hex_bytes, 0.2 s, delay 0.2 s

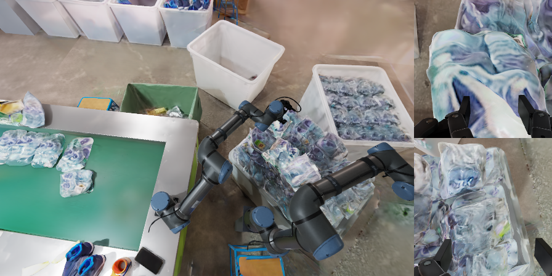R 915 938 249, 23 97 12, 46 0 -89, 88. L 508 1135 770, 38 87 32, 65 0 -76, 55. Camera 1428, 0 88 48, 100 0 0

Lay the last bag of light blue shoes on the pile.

8008008008008008000008048067DF8008008005FE
